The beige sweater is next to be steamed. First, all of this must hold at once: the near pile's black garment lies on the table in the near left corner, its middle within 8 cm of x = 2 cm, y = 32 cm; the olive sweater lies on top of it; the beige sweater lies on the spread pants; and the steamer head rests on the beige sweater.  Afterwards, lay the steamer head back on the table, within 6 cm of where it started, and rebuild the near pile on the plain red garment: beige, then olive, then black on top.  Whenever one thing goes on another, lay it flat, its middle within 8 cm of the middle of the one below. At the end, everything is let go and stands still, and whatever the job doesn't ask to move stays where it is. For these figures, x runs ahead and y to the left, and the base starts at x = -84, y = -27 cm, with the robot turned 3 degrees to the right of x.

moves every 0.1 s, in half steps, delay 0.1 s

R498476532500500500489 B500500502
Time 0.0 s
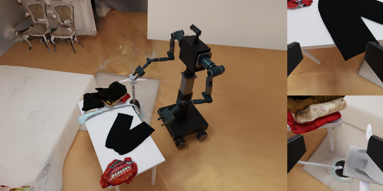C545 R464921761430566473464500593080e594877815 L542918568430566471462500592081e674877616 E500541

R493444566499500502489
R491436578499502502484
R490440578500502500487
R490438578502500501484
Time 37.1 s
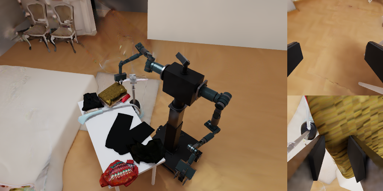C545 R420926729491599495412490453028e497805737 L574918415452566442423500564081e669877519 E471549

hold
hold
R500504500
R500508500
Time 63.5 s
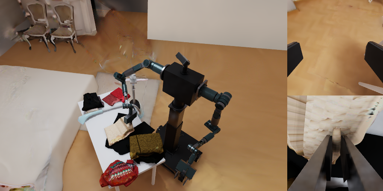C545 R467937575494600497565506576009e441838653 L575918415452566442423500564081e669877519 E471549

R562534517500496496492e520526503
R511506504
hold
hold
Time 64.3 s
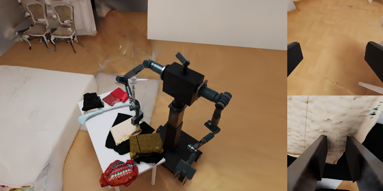C545 R481944578496600496563505577028e447845654 L575918415452566442423500564081e669877519 E471549

hold
hold
hold
R497460501
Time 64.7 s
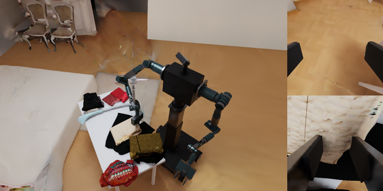C545 R481945578497600496563505577034e446844654 L575918415452566442423500564081e669877519 E471549

R496422500
R477416500499492504507
R456420502499486508507
R443428504501484509509
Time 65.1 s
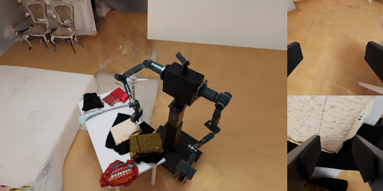C545 R478930579495600496560506580040e442839655 L575918415452566442423500564081e669877519 E471549

R438432506501484509508
R436432505500484511510
R435434507500482511508
R435434507501482509510
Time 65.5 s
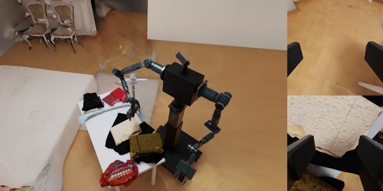C545 R465915580488599496548509587055e436828658 L575918415452566442423500564081e669877519 E471549

R435432507503482510508
R463462503500490506500
R490492498
hold
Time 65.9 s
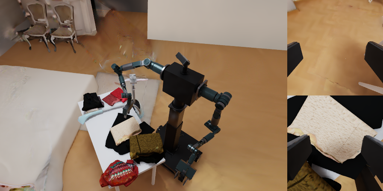C545 R454904581483598495539511591064e432820662 L575918415452566442423500564081e669877519 E471549

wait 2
R494504498e501500498
R478514496501496503500e500500500
R457528494500490504500e499498502
R436542493500486506500e500498506
